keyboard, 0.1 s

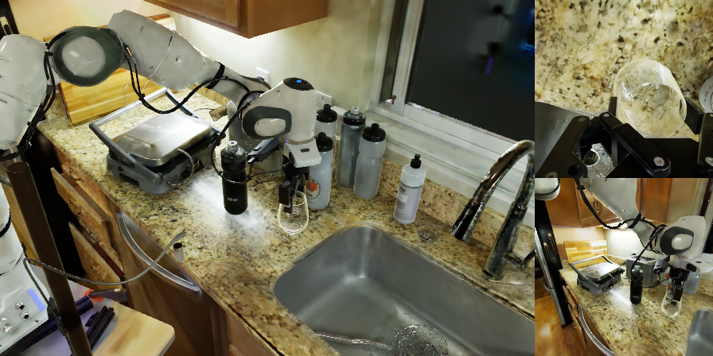R 70 741 947, 0 100 0, 46 0 89, 69. Camera 830, 0 57 82, 100 0 0

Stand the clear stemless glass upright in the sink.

> a1 s1 x40
